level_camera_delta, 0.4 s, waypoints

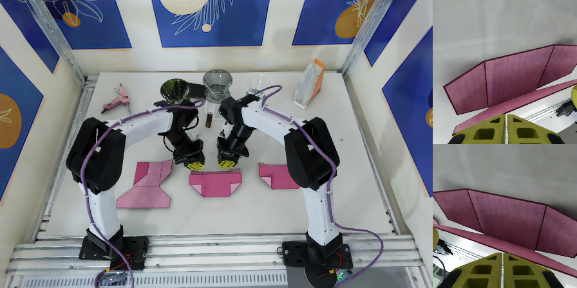R 18 783 386, -36 86 -37, 93 37 -4, 0. L -59 784 382, 45 84 -31, 89 -44 11, 0. Camera 851, -1 86 52, 100 1 0

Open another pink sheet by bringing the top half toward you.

R498549505500500500500 L505507509500500500500
